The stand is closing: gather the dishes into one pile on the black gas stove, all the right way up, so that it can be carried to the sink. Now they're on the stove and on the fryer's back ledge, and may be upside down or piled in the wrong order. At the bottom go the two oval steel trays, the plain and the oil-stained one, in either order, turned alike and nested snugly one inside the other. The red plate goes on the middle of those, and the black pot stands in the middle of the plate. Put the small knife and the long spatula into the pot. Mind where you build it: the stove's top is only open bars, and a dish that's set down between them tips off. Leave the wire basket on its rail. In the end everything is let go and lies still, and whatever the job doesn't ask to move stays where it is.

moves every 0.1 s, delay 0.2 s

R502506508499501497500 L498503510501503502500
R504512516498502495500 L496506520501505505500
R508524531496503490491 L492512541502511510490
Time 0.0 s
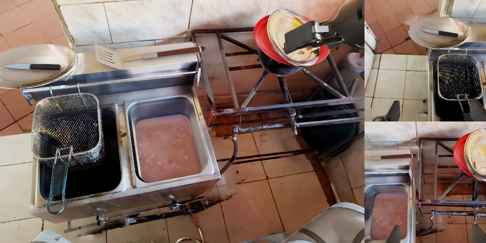C560 R563584342491587549598500518088 L390588308491587548598499522087

R511534545495505486491 L488517558502515514490
R515545559493506481483 L486528574504522519479
R517553570492508477483 L486537585505527524479
R519558577491508475482 L489550583506532528480
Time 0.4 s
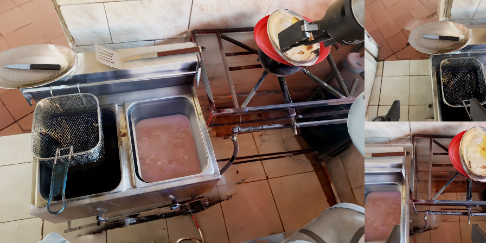C560 R565590349500589546598492516081 L387590318488586550599507513079

R520561582490509473484 L492561578507535532481
R521563584490509473482 L496570567507537534485
R521564585490509472484 L498575557507538535486
R521564585490509472481 L501580547507539535487
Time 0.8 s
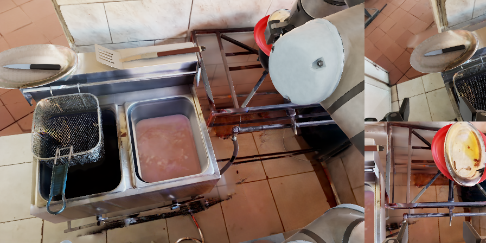C560 R569604368522590538595472510065 L384602338482579558594530487060

R521564585490509472484 L503582540507539535488
R521564585490509472482 L505584535507540535487
R521565585489509472484 L506585531507540536488
R521565584489509472482 L507586529507539536486
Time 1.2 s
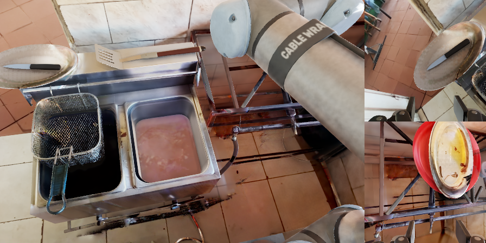C560 R574621391548583527586449506048 L383624351481569570569560459047

R521565584489509472484 L507586527507539536488
R519560578490508475484 L506580524507536533489
R518555571491508477486 L506574522507533530489
R514544557493506481490 L505560517505527524493
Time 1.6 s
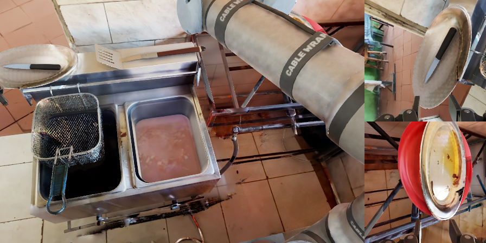C560 R578634408566573517574433506033 L384642357486561578537576447035

R511535545495505485493 L504547513504521519494
R508523530497503490500 L503532508503514513500
R505514518498502494500 L502520504502509508500
R503507510499501497500 L501511502501505504500
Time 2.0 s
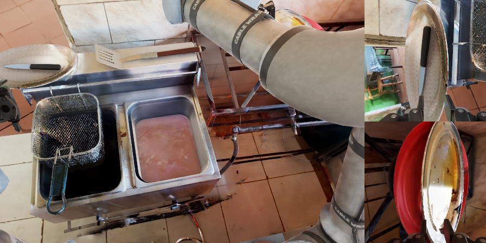C560 R581645422577563509563423507024 L385655362492555583510583445028

R502504505 L501506501
R501502502 L500503500
hold
hold
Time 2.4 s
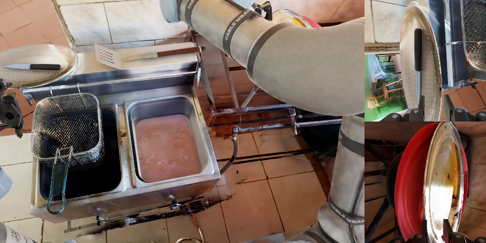C560 R582646424579561508561421507023 L386658362493554584505584446028

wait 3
R506508501
R512516502500500499500
R519525503
R526532503500499498500
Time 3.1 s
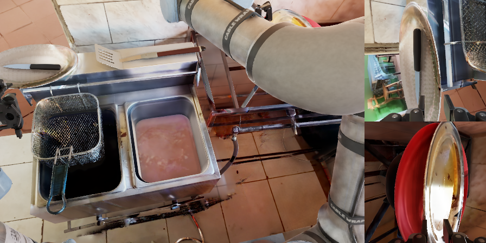C560 R583648425579561508561421506023 L386658362494554584504584446028

R527529502
R526525502500499498500
R524520502
R521516501500500498500
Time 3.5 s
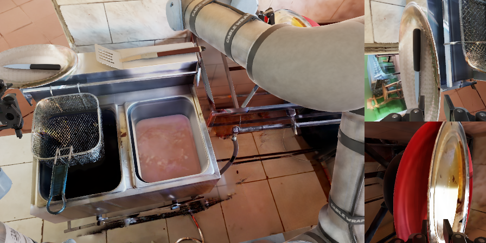C560 R589654425579560509560420507023 L386658362494554584505584446028

R515511501500500498477
R510507500500500499477
R506504500500500499477
R503502500
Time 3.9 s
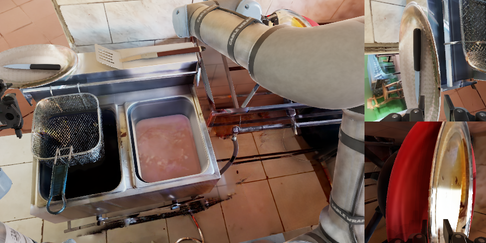C560 R593657426580559509559419506017 L386658362494554584505584446028

R502501499500500500489
R501501499
hold
hold
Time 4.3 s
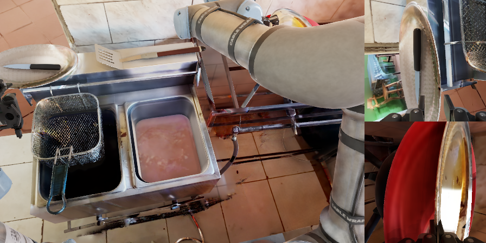C560 R594658426580559509558419506005 L386658362494554584505584446028

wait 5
R500488501500500497496
R500478501501500495496
R496460493501497492496
R491446487502495489496
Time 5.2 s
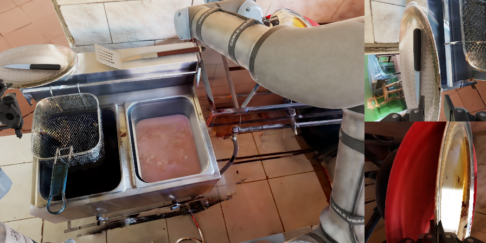C560 R594657425581558508558419507005 L386658362494554584504584446028

R479453463502488491496
R468465442502483493496
R459478424501478496496
R453489414501474498496
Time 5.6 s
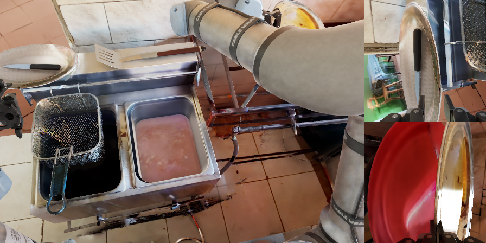C560 R590645418584551516551414510005 L386658362494554584504584446028

R451495407501473499496
R450498405501472499496
R449500403501471499496
R449500403501471500496
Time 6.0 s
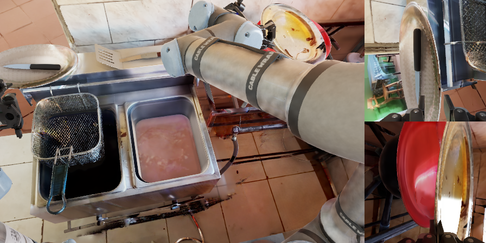C560 R580643399580550532547414518005 L386658362494554584504584446028

R450506404501471500496
R450511405501471500496
R462536426501477500496
R474561446501482500496
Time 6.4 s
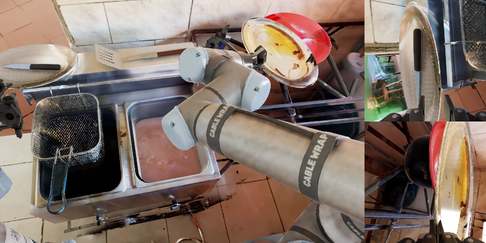C560 R567643376570550551541413528005 L386658362494554584504584446028

R488582471500488500496
R498595489500493500496
R504595499500496500496
R507590505
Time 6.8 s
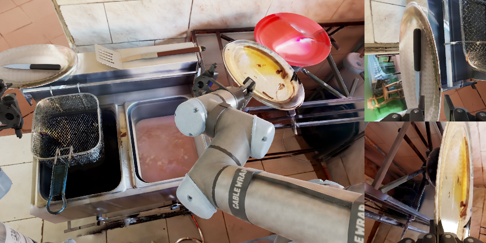C560 R561661363562550561537413534005 L386658362494554584504584446028

R508573506
R507558505
R505538504
R503523502
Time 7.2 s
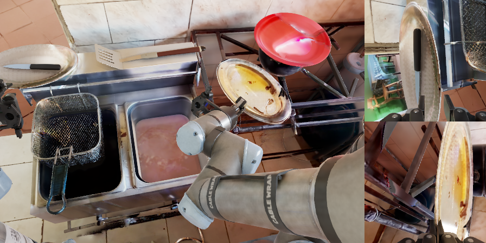C560 R563680365561550561537414534005 L386658362494554584504584446028

R502513501
R501506501
R501503500
hold
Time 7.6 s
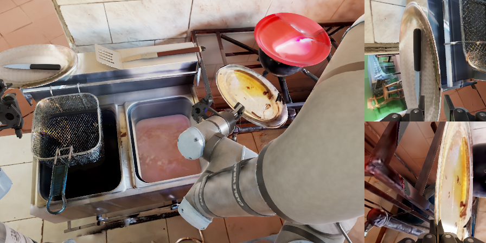C560 R563684365561550561537414534005 L386658362494554584504584446028

hold
hold
hold
hold
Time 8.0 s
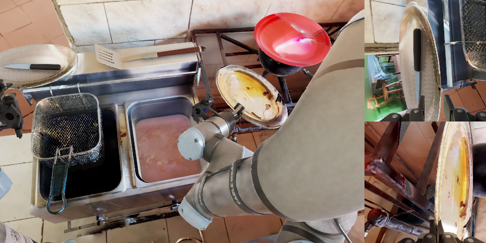C560 R563684365561550561536413534005 L386658362494554584504584446028

hold
R500507500498500501496 L501508507500498500500
R499515500496500503496 L502516514500497500500
R499521500496500504496 L502521522500496500500
R499523500496500504496 L502525527500496500500
R499521500497500503496 L501523527
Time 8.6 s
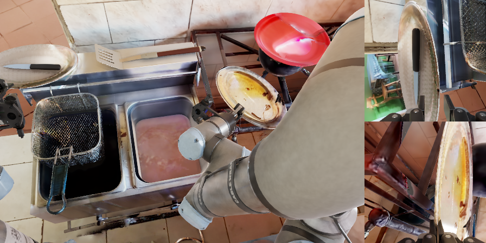C560 R563687365560552560538415536005 L386661365492555583506584446028

R499518500 L500520526
R499513500499500501517 L499516523
R499508501500500501517 L498514521
R499505501500500501517 L498509515500500501472
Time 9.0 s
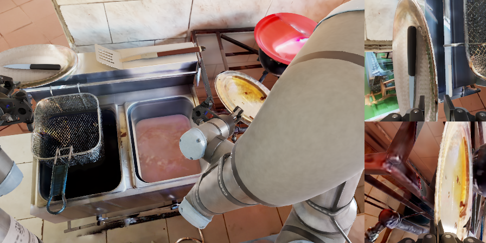C560 R563691365559554559539416538005 L386666370490555583507584446028

R499502501500500501517 L499506510500500501472
R499501500500500500508 L499503506500500500472
L500501503
L500500502500500500486
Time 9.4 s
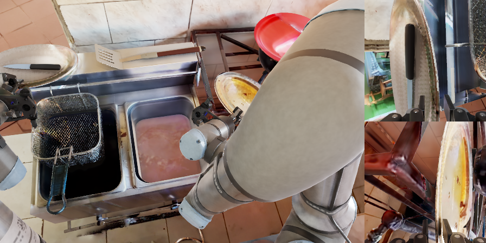C560 R563692365559554559539416538021 L386669374490555583507584446009

L500499501501500500495
L500499501501500500495
L500499501501500500495
hold
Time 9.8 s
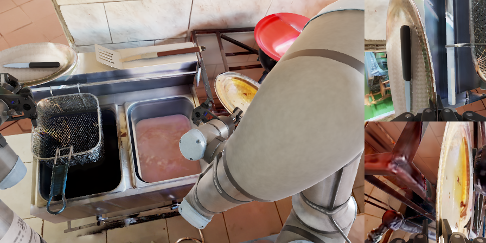C560 R563692365559554559539416538021 L386669374490555583507584446005

hold
hold
hold
hold
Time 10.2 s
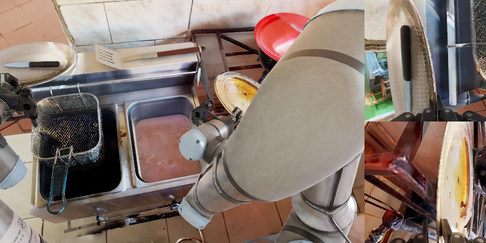C560 R563692365559554559539416538021 L386668374490554584507584446005

hold
R494494494 L500490496
R488488488 L500480493
R487473483499500503505 L501460487
R488461479498501505505 L502443482
R505442484496502512510 L518431480499503501495
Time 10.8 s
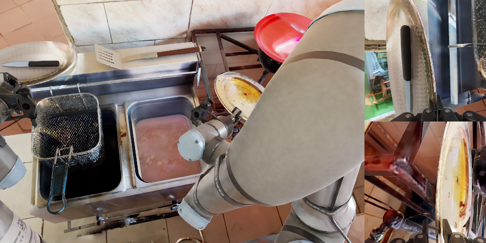C560 R561689363559555559540416538021 L386664373490554583507584446005

R521426490494503517510 L533425480499507501495
R540417496491503524509 L559441487499512501495
R555413501490504530507 L581459494499517501495
R568418504488504537506 L597476500499521501495
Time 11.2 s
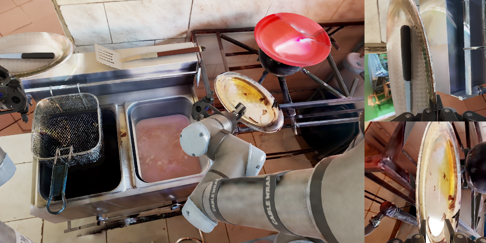C560 R563676360554563556548422540030 L390649369493555583505584446005

R578424506487505542500 L606488504499523501495
R586435508486505546500 L611494507499524502495
R591443509486506549500 L613497508499525502495
R588452509487505547500 L613498509499525502495
